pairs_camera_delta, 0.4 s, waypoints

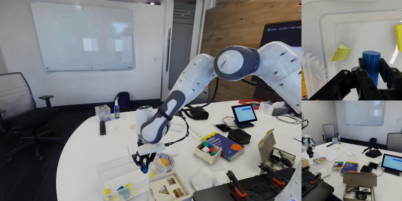R -35 368 804, 1 98 22, -92 9 -37, 29. Camera 720, 3 -93 -36

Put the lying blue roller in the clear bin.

position x=-15 y=+52 z=+33 rotation rx=+1.4 ry=+0.8 rz=+0.1 grip=-28
